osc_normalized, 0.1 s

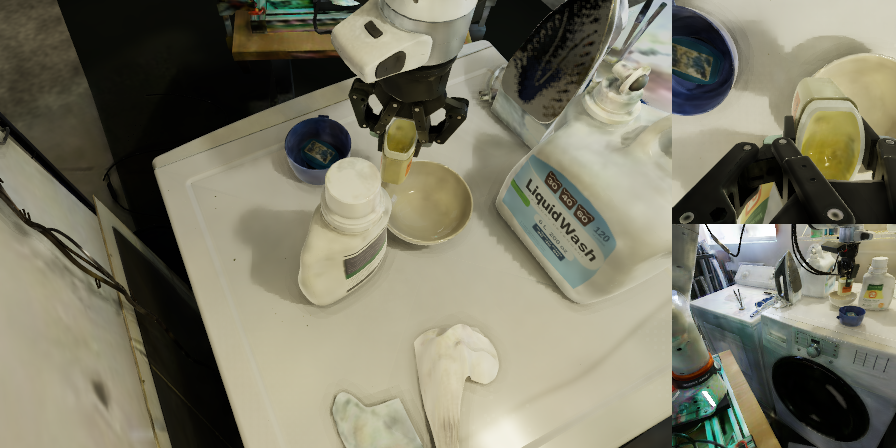R 690 28 129, 1 -1 -100, 30 95 0, 42. Camera 1047 -65 595, -46 1 -89, 4 100 -1

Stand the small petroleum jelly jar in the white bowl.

[0.034, 0.058, -0.035, -0.005, 0.002, -0.072, 0.96]
